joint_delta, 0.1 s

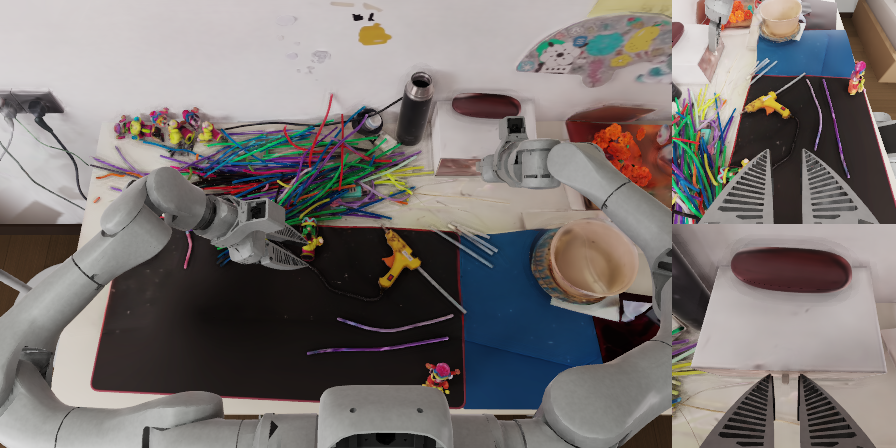R joints 20 -62 -85 -93 116 -40 -40, 633 -296 71, 46 2 -89, 2 -100 -1, 29. L joints 32 78 16 -133 -34 43 -66, 373 122 207, 2 -58 -81, -100 -2 -1, 35. Camera -15 40 1256, 39 1 -92, 0 -100 -1

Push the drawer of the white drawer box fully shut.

R500499500498497501501501 L500500500500500500500501
